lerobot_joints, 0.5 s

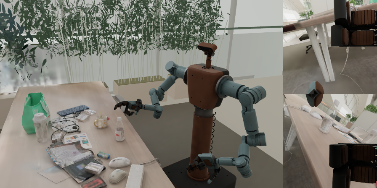R joints 129 -70 -2 77 -53 -99 -14, 518 -293 119, 53 69 -49, -73 67 14, 145, tips -79 -43 124, -126 -204 91, -100 -217 86, -14 -82 61, 5 -92 52. L joints -81 -75 -124 77 -77 -106 -1, 364 363 -104, 82 33 -47, 33 -94 -9, 147, tips -81 47 121, -118 210 87, -92 222 82, -12 82 61, 8 92 53. Torso joints 54. Base. Camera 1360 1278 927, -49 -80 -34, -85 52 0
{"right_j1.pos": 128.8, "right_j2.pos": -70.0, "right_j3.pos": -2.1, "right_j4.pos": 76.7, "right_j5.pos": -53.1, "right_j6.pos": -99.3, "right_j7.pos": -13.8, "right_grip.pos": 100, "right_thumb_x.pos": -78.5, "right_thumb_y.pos": -42.7, "right_thumb_z.pos": 123.6, "right_index_x.pos": -125.6, "right_index_y.pos": -204.1, "right_index_z.pos": 91.4, "right_middle_x.pos": -100.4, "right_middle_y.pos": -216.9, "right_middle_z.pos": 86.4, "right_ring_x.pos": -14.1, "right_ring_y.pos": -81.5, "right_ring_z.pos": 61.4, "right_little_x.pos": 5.4, "right_little_y.pos": -91.8, "right_little_z.pos": 52.4, "left_j1.pos": -80.7, "left_j2.pos": -74.6, "left_j3.pos": -124.4, "left_j4.pos": 77.3, "left_j5.pos": -77.4, "left_j6.pos": -106.2, "left_j7.pos": -1.2, "left_grip.pos": 100, "left_thumb_x.pos": -80.8, "left_thumb_y.pos": 47.1, "left_thumb_z.pos": 120.7, "left_index_x.pos": -118.1, "left_index_y.pos": 210.4, "left_index_z.pos": 86.7, "left_middle_x.pos": -92.3, "left_middle_y.pos": 222.1, "left_middle_z.pos": 82.0, "left_ring_x.pos": -12.1, "left_ring_y.pos": 82.4, "left_ring_z.pos": 61.0, "left_little_x.pos": 8.4, "left_little_y.pos": 91.8, "left_little_z.pos": 52.8, "t1.pos": 54.0, "forward.pos": 0.0, "left.pos": 0.0, "turn_left.pos": 0.0}

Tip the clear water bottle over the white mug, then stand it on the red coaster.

{"right_j1.pos": 128.8, "right_j2.pos": -70.0, "right_j3.pos": -2.1, "right_j4.pos": 76.7, "right_j5.pos": -53.1, "right_j6.pos": -99.3, "right_j7.pos": -13.8, "right_grip.pos": 100, "right_thumb_x.pos": -78.6, "right_thumb_y.pos": -42.8, "right_thumb_z.pos": 123.6, "right_index_x.pos": -125.6, "right_index_y.pos": -204.0, "right_index_z.pos": 91.5, "right_middle_x.pos": -100.6, "right_middle_y.pos": -217.3, "right_middle_z.pos": 86.0, "right_ring_x.pos": -14.2, "right_ring_y.pos": -81.6, "right_ring_z.pos": 61.7, "right_little_x.pos": 5.4, "right_little_y.pos": -91.9, "right_little_z.pos": 52.7, "left_j1.pos": -80.7, "left_j2.pos": -74.6, "left_j3.pos": -124.4, "left_j4.pos": 77.3, "left_j5.pos": -77.4, "left_j6.pos": -106.2, "left_j7.pos": -1.2, "left_grip.pos": 100, "left_thumb_x.pos": -80.8, "left_thumb_y.pos": 47.1, "left_thumb_z.pos": 120.7, "left_index_x.pos": -118.1, "left_index_y.pos": 210.4, "left_index_z.pos": 86.7, "left_middle_x.pos": -92.3, "left_middle_y.pos": 222.1, "left_middle_z.pos": 82.0, "left_ring_x.pos": -12.1, "left_ring_y.pos": 82.4, "left_ring_z.pos": 61.1, "left_little_x.pos": 8.4, "left_little_y.pos": 91.8, "left_little_z.pos": 52.8, "t1.pos": 54.0, "forward.pos": 23.6, "left.pos": 10.3, "turn_left.pos": 1.4}
